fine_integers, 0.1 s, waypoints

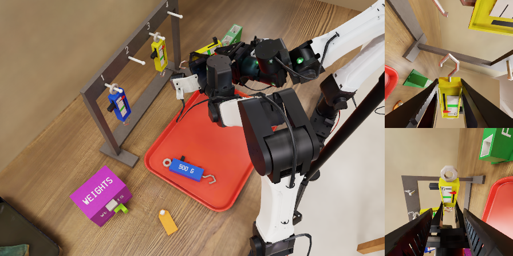R 342 -132 201, 95 -14 -28, -29 -4 -95, 55. L 413 -109 175, 77 -60 -22, 30 3 95, 36. Camera 110 415 794, 26 -44 -86, -86 -51 0
34197,-13154,20073,-14077,14994,-12061,5482,41342,-10866,17546,15433,9675,4945,3646

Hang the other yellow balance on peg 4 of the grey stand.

34399,-13595,20193,-14043,15135,-12177,5548,41270,-10813,18030,15495,9534,4909,2520
